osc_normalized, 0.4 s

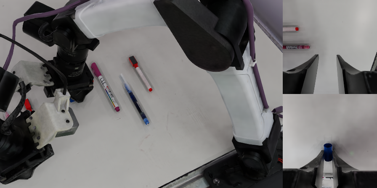R 316 -41 16, -1 35 -94, 100 1 0, 15. L 182 103 74, 0 -34 -94, -100 1 0, 35. Camera -116 13 703, 46 -23 -86, -45 -89 0

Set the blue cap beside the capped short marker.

[-0.003, 0.004, 0.034, -0.003, 0.008, 0.001, 0.20, 0.021, -0.030, 0.007, 0.002, 0.000, 0.008, 0.17]
